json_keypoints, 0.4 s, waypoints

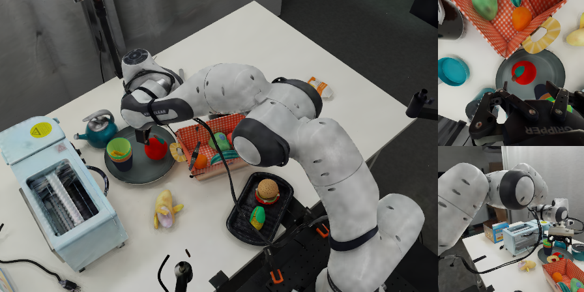R 725 97 124, 0 0 -100, -50 87 0, 88. Camera -29 460 1233, 43 -37 -83, -66 -75 0
{"arm": {"points": [725.7, 97.5, 244.4, 752.3, 50.7, 124.3, 698.3, 143.9, 124.4]}}

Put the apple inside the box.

{"arm": {"points": [727.2, 100.2, 163.1, 753.5, 53.1, 43.1, 699.9, 146.7, 43.1]}}
